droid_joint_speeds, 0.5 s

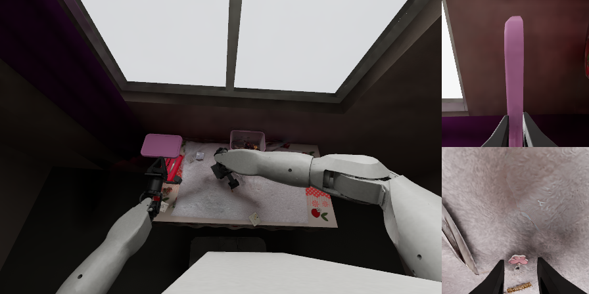R joints -49 -19 97 74 69 44 51, 464 43 17, 4 -2 -100, -50 87 -4, 27. L joints -21 37 -19 -92 -54 14 -31, 477 322 147, 100 -5 -1, -1 0 -100, 12. Torso joints -170. Base. Head 0 62. Camera 160 60 878, 47 0 -89, 1 -100 1

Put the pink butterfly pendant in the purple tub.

[0.06, 0.01, -0.05, -0.05, 0.08, 0.02, -0.03, 0.69, 0.00, 0.00, 0.00, 0.00, 0.00, 0.00, 0.00, 1.00, 0.000, 0.000, 0.000, 0.000, 0.00, 0.00]
